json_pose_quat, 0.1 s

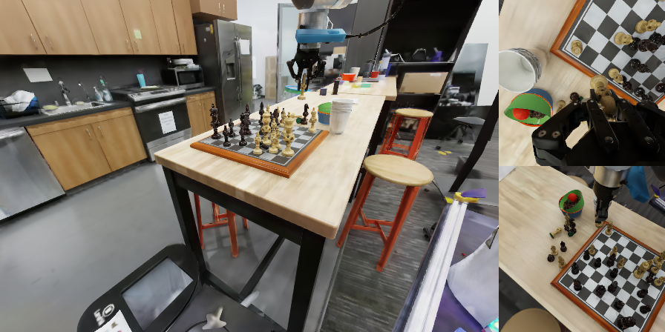R 581 -233 175, 7 -4 -100, 69 72 2, 25. Camera 152 424 271, 65 -58 -49, -67 -74 -3
{"arm": {"position": [0.581, -0.233, 0.175], "rotation": [0.041, 0.371, 0.928, -0.007], "gripper": 0.025}}

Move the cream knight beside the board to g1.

{"arm": {"position": [0.513, -0.184, 0.174], "rotation": [0.046, 0.477, 0.878, -0.023], "gripper": 0.000}}
